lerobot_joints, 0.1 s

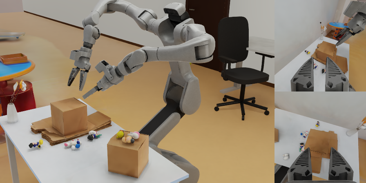R joints 75 -65 -153 -122 130 -41 -33, 369 -262 271, 40 6 -91, 32 -94 7, 90. L joints -23 66 103 -127 -89 30 3, 389 -25 300, 40 -67 -62, -84 -53 4, 56. Base. Camera 1037 1453 897, -51 -79 -34, -84 54 0
{"right_j1.pos": 74.7, "right_j2.pos": -64.6, "right_j3.pos": -153.1, "right_j4.pos": -122.0, "right_j5.pos": 130.3, "right_j6.pos": -41.2, "right_j7.pos": -33.5, "right_grip.pos": 75, "left_j1.pos": -22.8, "left_j2.pos": 66.2, "left_j3.pos": 102.5, "left_j4.pos": -126.6, "left_j5.pos": -88.8, "left_j6.pos": 29.6, "left_j7.pos": 3.0, "left_grip.pos": 47, "forward.pos": 0.0, "left.pos": 0.0, "turn_left.pos": 0.0}

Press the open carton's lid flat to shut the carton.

{"right_j1.pos": 75.3, "right_j2.pos": -63.5, "right_j3.pos": -152.6, "right_j4.pos": -120.8, "right_j5.pos": 130.2, "right_j6.pos": -43.1, "right_j7.pos": -32.5, "right_grip.pos": 100, "left_j1.pos": -22.8, "left_j2.pos": 66.2, "left_j3.pos": 102.5, "left_j4.pos": -126.6, "left_j5.pos": -88.8, "left_j6.pos": 29.6, "left_j7.pos": 3.0, "left_grip.pos": 47, "forward.pos": 0.0, "left.pos": 0.0, "turn_left.pos": 0.0}
